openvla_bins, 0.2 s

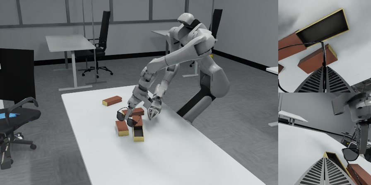R 77 170 1807, -22 50 -84, -93 -37 3, 0. L -77 160 1730, -41 77 49, -39 34 -86, 4. Camera 861, 0 -94 -34

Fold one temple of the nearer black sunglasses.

112 136 109 128 128 128 0 128 128 128 128 128 128 0
